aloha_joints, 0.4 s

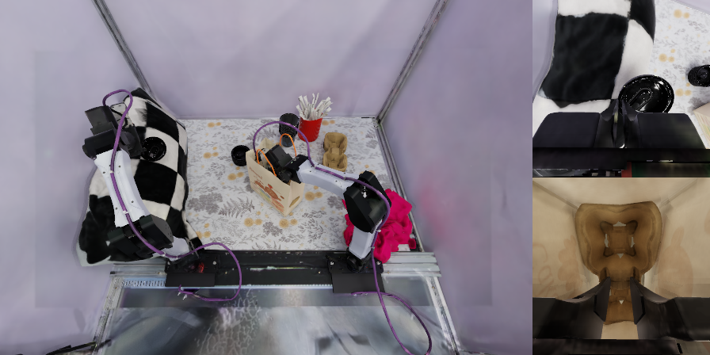R joints 44 104 75 -31 0 -1, 300 -10 93, 37 36 -86, 71 -70 1, 29. L joints 27 82 97 -61 6 6, 316 457 312, 67 23 -71, 32 -95 0, 7. Camera -184 4 957, 51 2 -86, 1 -100 -2
[0.474, 1.425, 1.693, -1.064, 0.104, 0.104, 0.08, 0.763, 1.813, 1.314, -0.548, -0.004, -0.015, 0.35]

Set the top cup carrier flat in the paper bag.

[0.474, 1.425, 1.693, -1.064, 0.104, 0.104, 0.00, 0.755, 1.847, 1.255, -0.467, -0.014, -0.018, 0.00]
